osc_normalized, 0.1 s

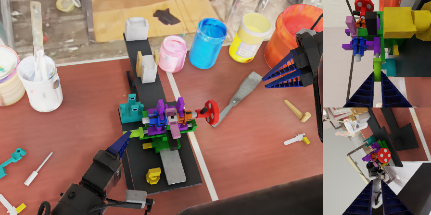R 356 -207 342, 9 82 -57, -49 -46 -74, 18. L 361 90 196, 69 -72 -1, -1 0 -100, 15. Camera 38 198 856, 49 -26 -83, -28 -95 14

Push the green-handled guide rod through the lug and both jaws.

[-0.013, 0.069, -0.013, -0.078, -0.020, 0.048, 0.25, 0.000, 0.004, 0.001, 0.000, 0.000, 0.000, 0.42]
